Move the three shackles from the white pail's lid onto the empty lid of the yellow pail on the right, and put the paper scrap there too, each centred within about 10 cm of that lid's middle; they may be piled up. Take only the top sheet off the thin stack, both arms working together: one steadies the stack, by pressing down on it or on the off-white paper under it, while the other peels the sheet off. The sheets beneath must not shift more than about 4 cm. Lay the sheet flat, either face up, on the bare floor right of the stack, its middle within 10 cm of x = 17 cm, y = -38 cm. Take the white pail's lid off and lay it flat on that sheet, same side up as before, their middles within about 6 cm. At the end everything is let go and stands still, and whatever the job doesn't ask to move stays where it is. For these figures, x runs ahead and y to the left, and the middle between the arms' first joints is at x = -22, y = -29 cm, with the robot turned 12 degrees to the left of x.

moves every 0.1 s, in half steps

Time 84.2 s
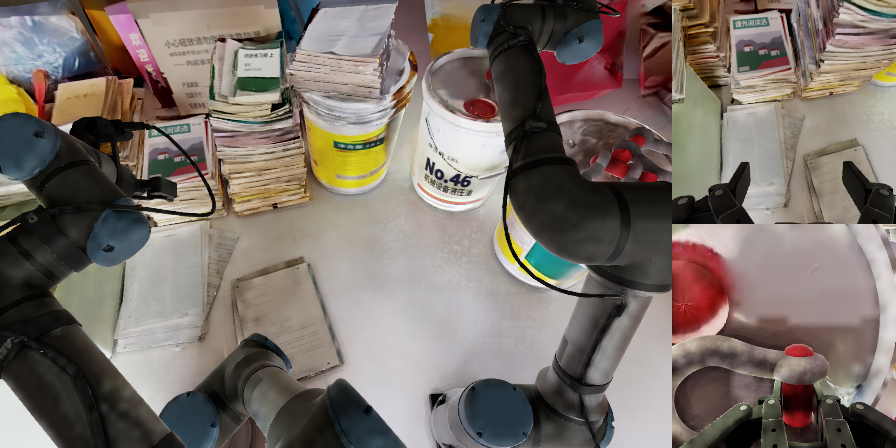C557 R601658465494595531482469593028 L405649363498589545600498507087

R500504498498500500472
R500504498498500500472
R500504498498500500472
R500504498
R500504498
R500504498
R500504498
R500500498
R500498498502500500490
R500492498504500501490
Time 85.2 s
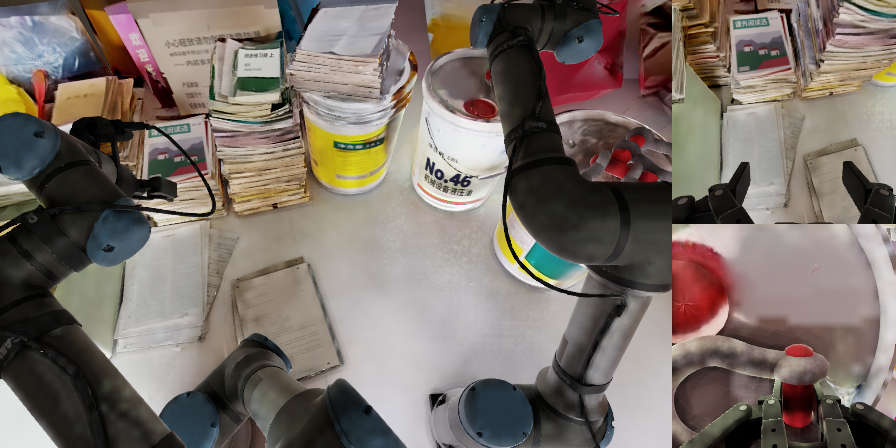C557 R601658465494595531482469593029 L405649363498589545600498507087

R500486500506498501490
R500476500508498502490
R500468500510500502490
R500462500512500503490
R500462500512500503490
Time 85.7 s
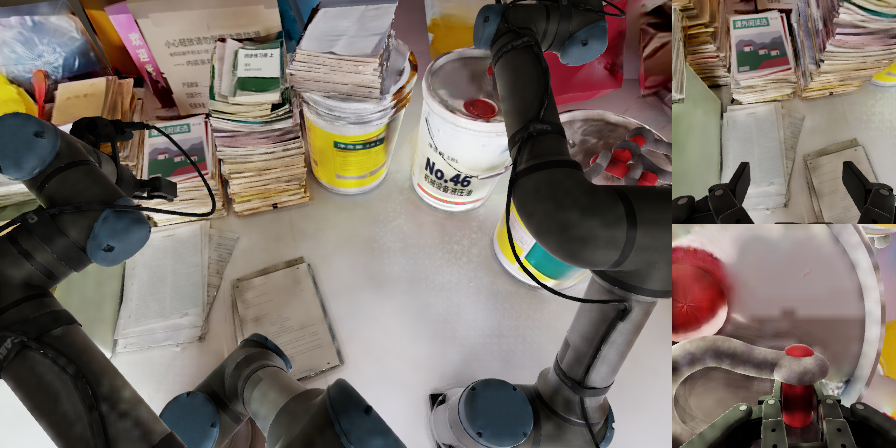C557 R601653465492593536482463591029 L405649363498589545600498507087

R500458500514500501490
R500456500514500501490
R500452500516500504490
R500452502516500504490
R500450500516500504490
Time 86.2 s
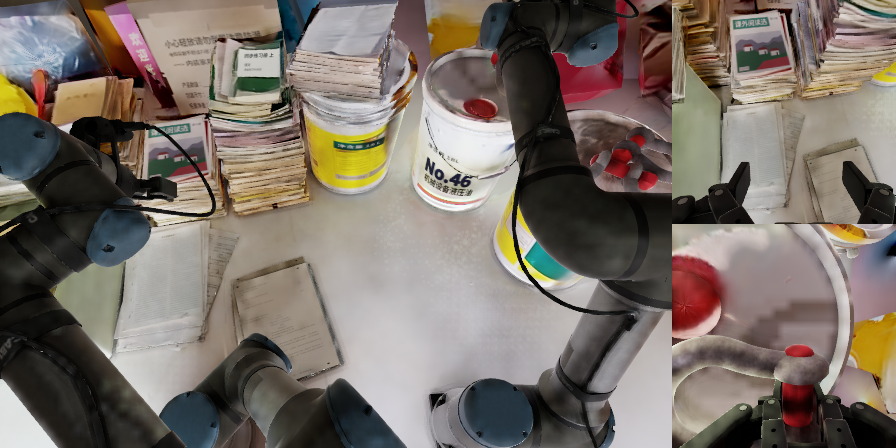C557 R601645465491589545483454587029 L405649363498589545600498507087

R500450500516500502490
R500454500514500501490
R500458500514500501490
R500466500512500503490
R500472498510500502490
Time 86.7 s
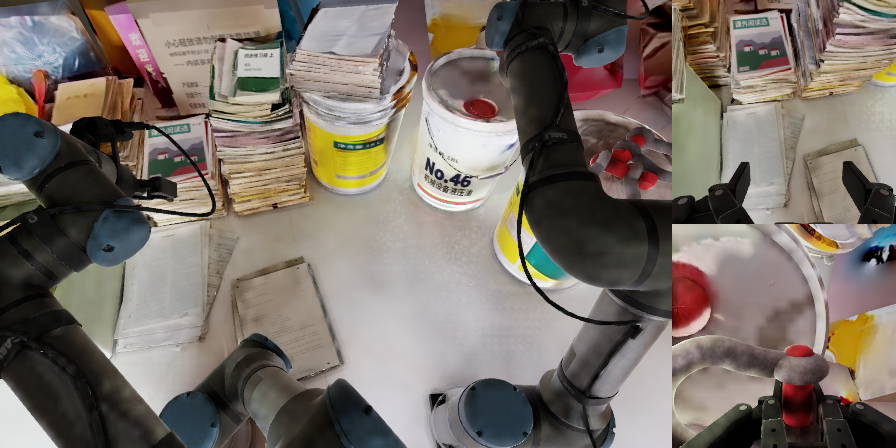C557 R601638466489584553483446582029 L405649363498589545600498507087

R500482498
R500486498
R500490498
R500490498
R500490498
R500490498
R500492498
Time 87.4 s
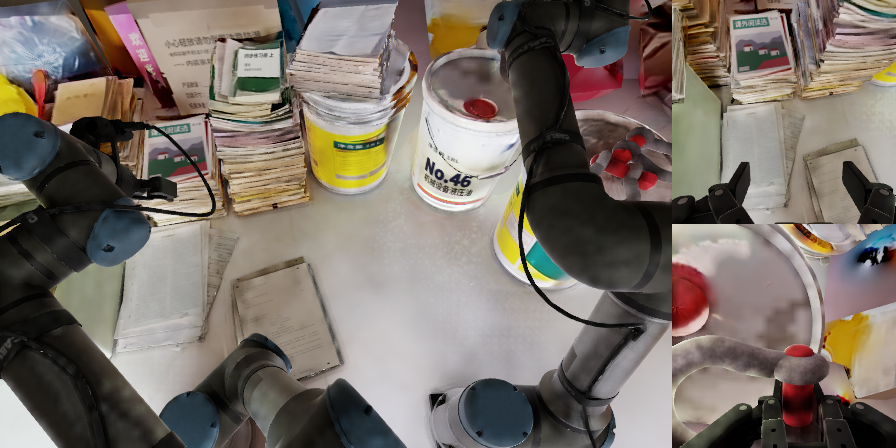C557 R601636466489583555484444581029 L405649363498589545600498507087

R500496500
hold
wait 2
R505498495498504500490
R520496478496516501490
R540490452493532503490
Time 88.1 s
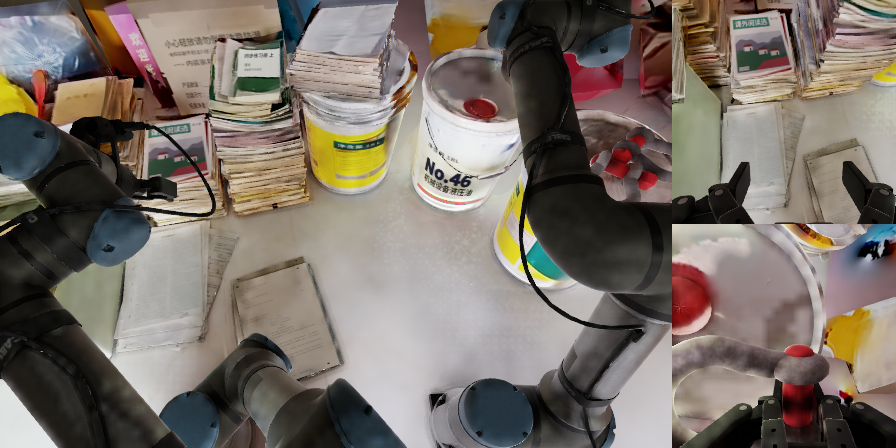C557 R603635464492584554489445583029 L405649363498589545600498507087

R559482426493548503490
R576482403492560500490
R585480386492568500490
R592478374494572499490
R591476369499574498490
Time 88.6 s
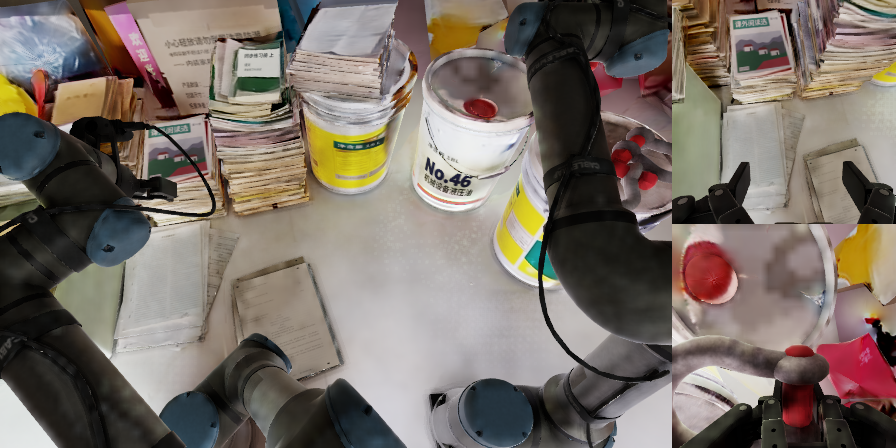C557 R621631440517586548531449581029 L405649363498589545600498507087

R587476368503570497490
R579476377505564495490
R567480392505554495490
R550484417505542495490
R531492448503526497490
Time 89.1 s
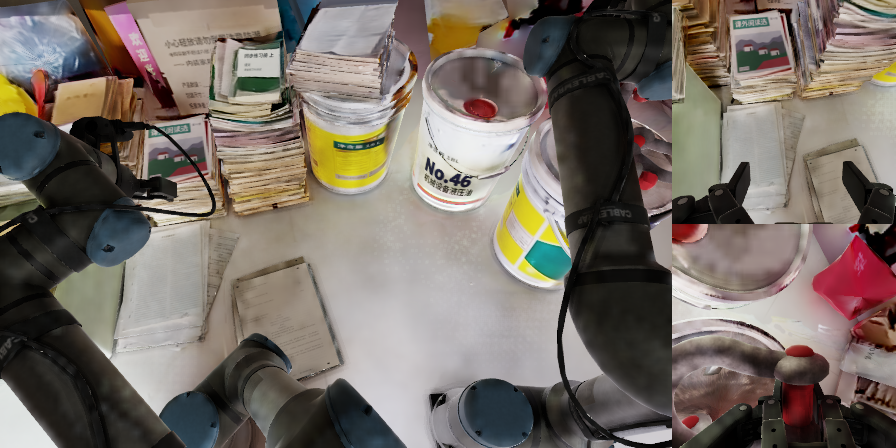C557 R636625416539583539560445558029 L405649363498589545600498507087

R514498477501512496490
R504502493
hold
hold
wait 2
R500514500
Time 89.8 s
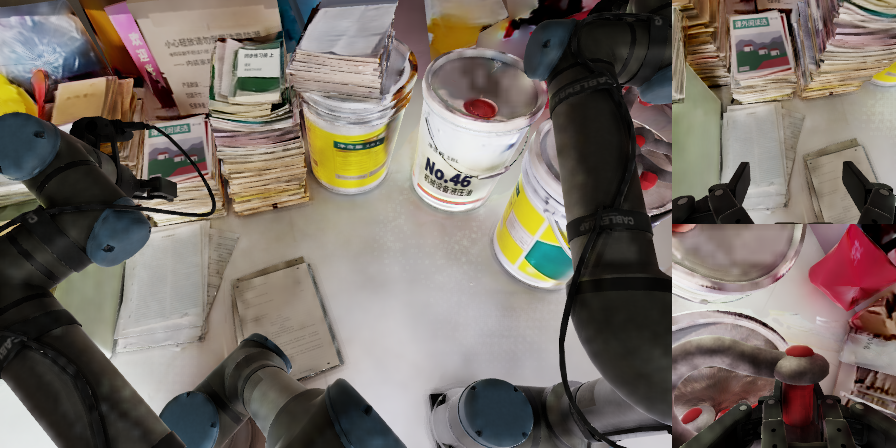C557 R637625414542583537561444556029 L405649363498589545600498507087

R500526500
R500532500
R500528500
R500530500
R500532500
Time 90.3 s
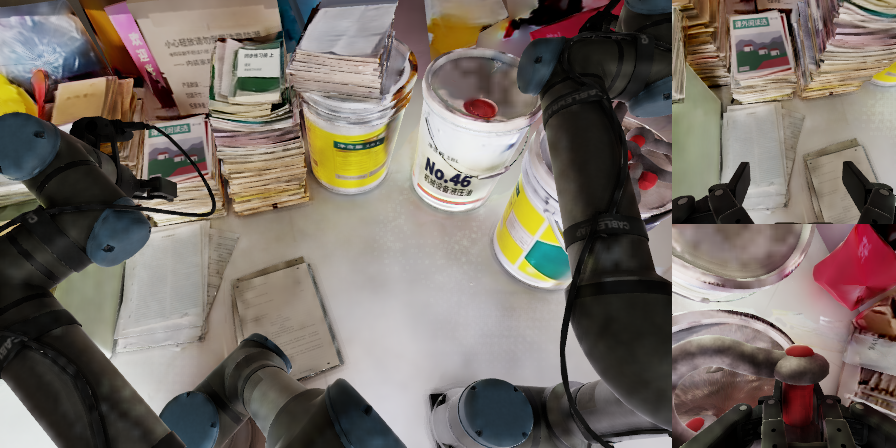C557 R637632414542583537561444556029 L405649363498589545600498507087

R500524500
R500522500
R500524502
R500532500
R500522500
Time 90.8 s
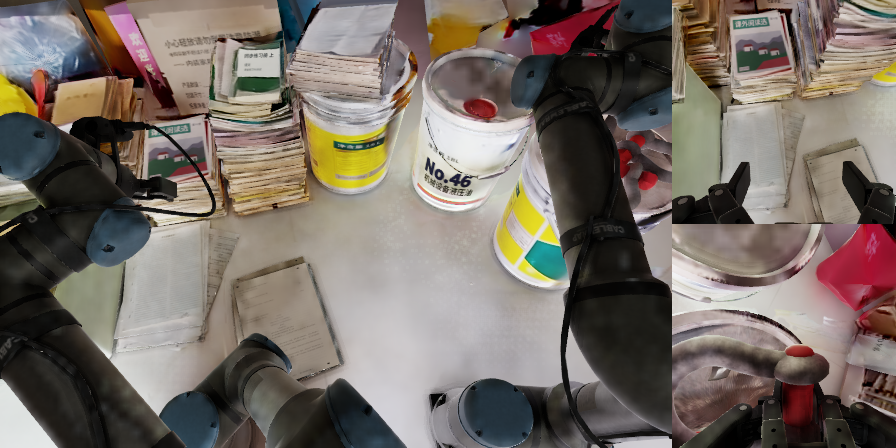C557 R637638414542583537561444556029 L405649363498589545600498507087

R500522500
R502524500
R502534500
R500524500
R501522502496500507490
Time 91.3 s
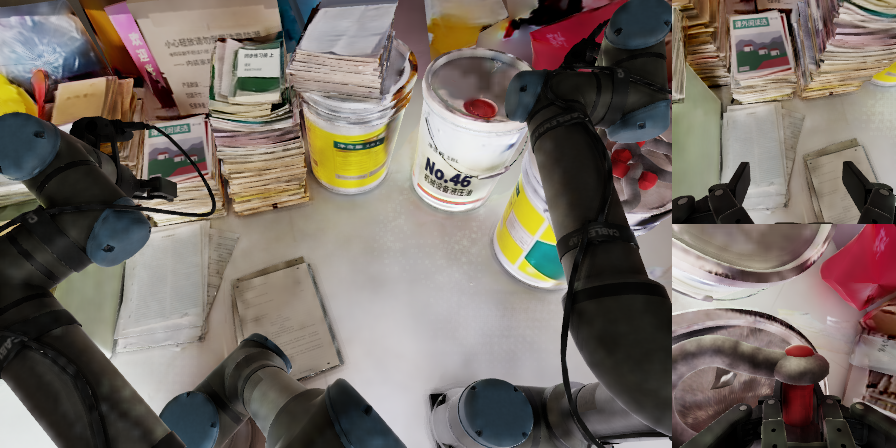C557 R637644414541583537561444556029 L405649363498589545600498507087

R503524503491500512490
R505522503491500510490
R503520505489500512490
R505524503484500517490
R505522503484500517490
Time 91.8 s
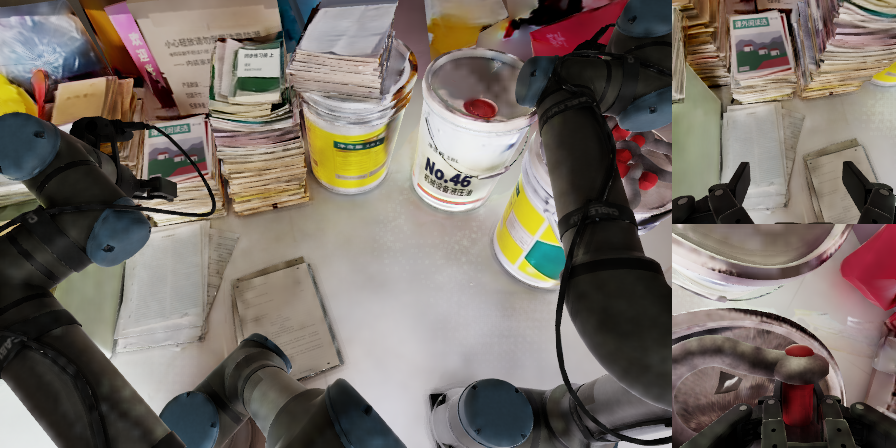C557 R638650415532590529567457561029 L405649363498589545600498507087

R503520503486500515490
R503520503486500517490
R503524503486500517490
R503520503488500516490
R500512502494500507514
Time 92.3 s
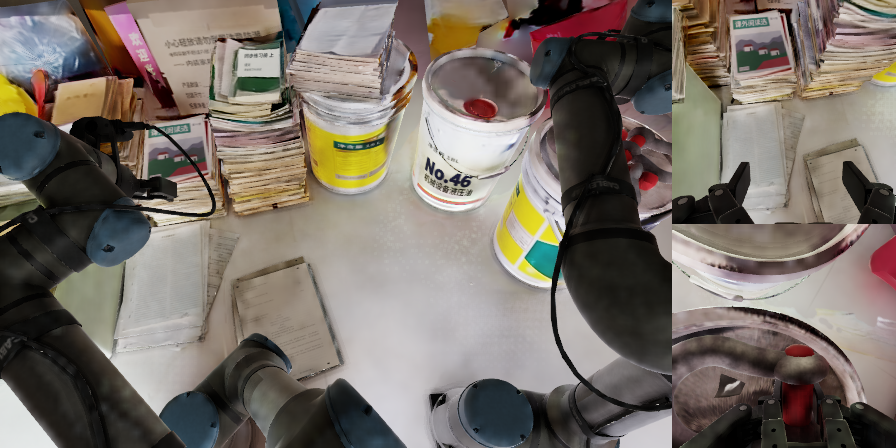C557 R638655415521596519571472564029 L405649363498589545600498507087

R501504502497500503514
R500500502500500500514
R500502500498500501506
hold
hold
